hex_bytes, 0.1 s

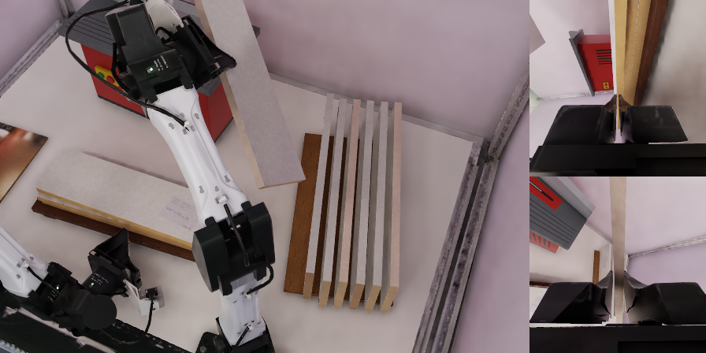R -72 684 718, 46 38 80, 71 -70 -8, 15. L -271 997 561, 52 12 84, -4 99 -12, 0. Camera 1073, 0 82 58, 100 0 0

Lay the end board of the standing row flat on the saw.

8917A27FB7F8866794FFF800800800800800800FFF
